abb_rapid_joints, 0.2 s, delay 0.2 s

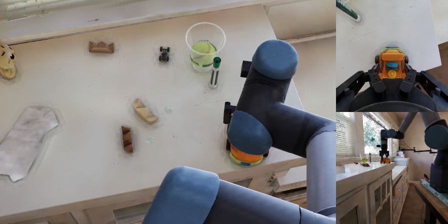R joints -233 -65 109 -134 -90 -13, 446 -366 50, 0 0 -100, -65 -76 0, 63. Camera 162 25 1004, 39 -24 -89, -52 -86 0
MoveAbsJ [-232.8,-65.5,109.0,-133.7,-90.0,-12.5], vmax, fine, tool0;
g_MoveTo 63.4;

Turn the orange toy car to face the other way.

MoveAbsJ [-232.4,-64.3,106.1,-131.8,-90.0,-12.1], vmax, fine, tool0;
g_MoveTo 23.3;
